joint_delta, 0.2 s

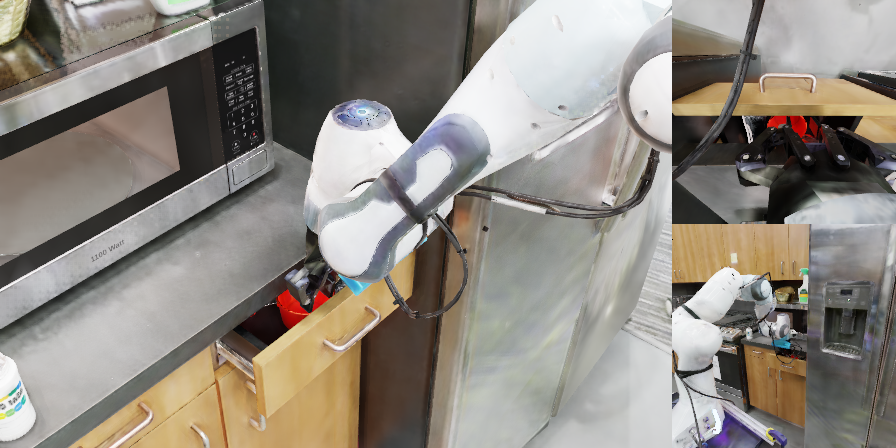R joints 6 52 3 -94 -3 158 3, 714 108 -50, 20 4 -98, -12 99 1, 40. Camera 101 603 720, 59 -51 -63, -66 -75 0

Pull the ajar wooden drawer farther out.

R504484494469496518504501
